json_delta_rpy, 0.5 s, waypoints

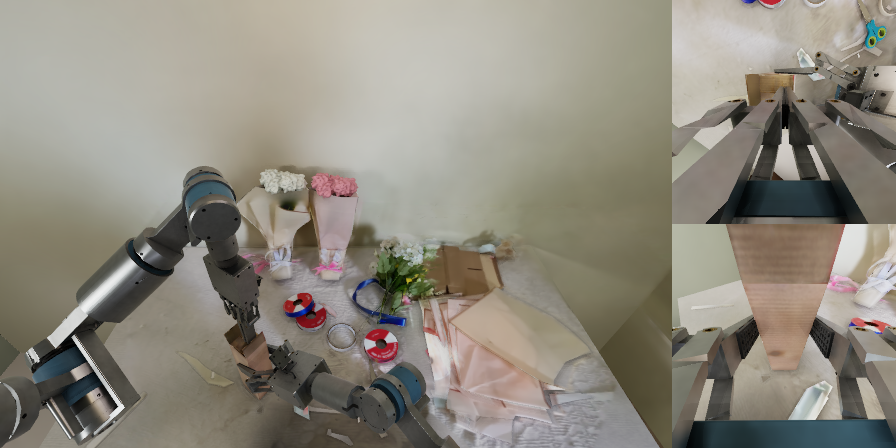R 439 190 130, 52 69 -50, 80 -60 0, 54. L 437 183 220, 0 -1 -100, -58 -81 1, 0. Base. Camera 49 -1 806, 80 1 -61, 1 -100 0

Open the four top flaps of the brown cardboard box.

{"right": {"position": {"x": -0.1, "y": 0.0, "z": -0.1}, "grip": 0.55}, "left": {"position": {"x": -6.3, "y": -9.7, "z": 2.2}, "rotation": {"roll": -0.1, "pitch": 0.0, "yaw": -0.2}}, "base": {"forward": -0.1, "left": 0.0, "turn_left": 0.0}}
